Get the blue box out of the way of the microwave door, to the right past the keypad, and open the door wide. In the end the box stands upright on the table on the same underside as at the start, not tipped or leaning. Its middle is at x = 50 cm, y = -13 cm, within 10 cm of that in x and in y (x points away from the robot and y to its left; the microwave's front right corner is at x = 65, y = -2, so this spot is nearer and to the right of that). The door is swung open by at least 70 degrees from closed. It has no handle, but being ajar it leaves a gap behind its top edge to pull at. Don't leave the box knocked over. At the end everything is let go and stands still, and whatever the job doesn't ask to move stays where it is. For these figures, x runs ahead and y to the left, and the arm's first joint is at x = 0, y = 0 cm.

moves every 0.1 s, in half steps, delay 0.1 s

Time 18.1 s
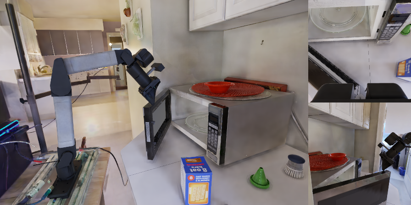C516 R495556434558579521533501406000

R414526527495506506500
R414530527495506506500
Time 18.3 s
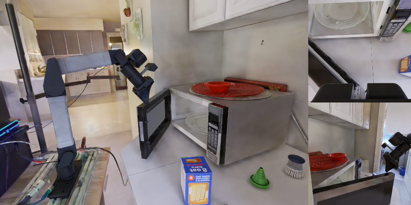C516 R488555437558579521533501406000

R414532527493508507500
R414530527493508507500
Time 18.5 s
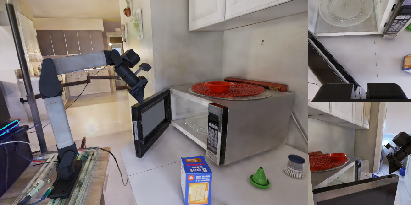C516 R481555440558578522534501406000

R415530528493508507500
R417530532493508507500
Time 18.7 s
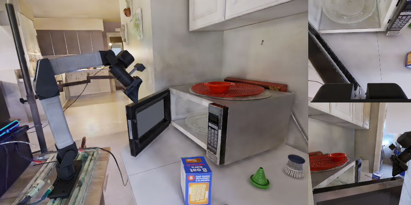C516 R474555444558578522534501406000

R421528534492510506500
R424528536493510505500
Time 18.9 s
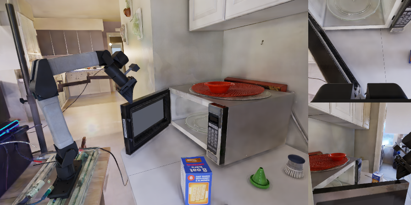C516 R468556447557579522535501406000

R427526539493510505500
R430524542494510503500
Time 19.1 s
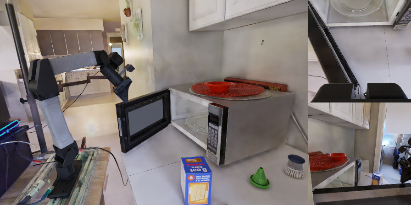C516 R461556451557579522535501406000

R444520538493510502500
R451518548494510500500
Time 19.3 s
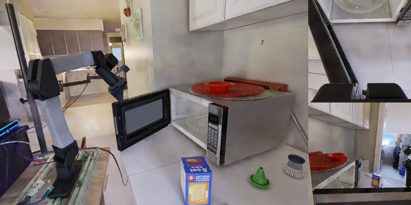C516 R454557454556580522535501406000

R452516556496510499500
R463516547496508499500
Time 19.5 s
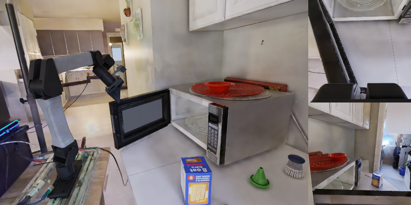C516 R450557458556580521534501406000

R463516547496508499500
R463514550494508500500
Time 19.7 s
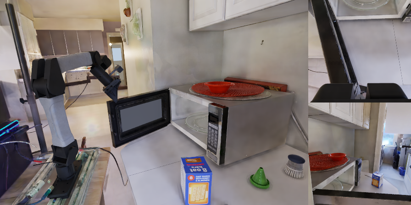C516 R446557462556580521534501406000

R458514559494506500500
R460518559496506499500
